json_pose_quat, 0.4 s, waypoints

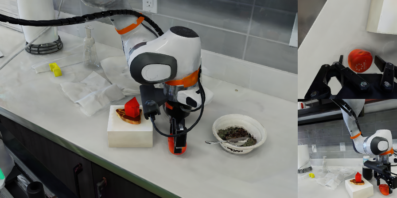R 430 -307 32, -1 1 -100, 64 77 0, 76. Camera -157 -792 687, 58 59 -55, 72 -70 1
{"arm": {"position": [0.430, -0.307, 0.032], "rotation": [0.009, -0.339, -0.941, -0.002], "gripper": 0.076}}

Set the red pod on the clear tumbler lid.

{"arm": {"position": [0.432, -0.309, 0.031], "rotation": [0.001, -0.338, -0.941, 0.002]}}
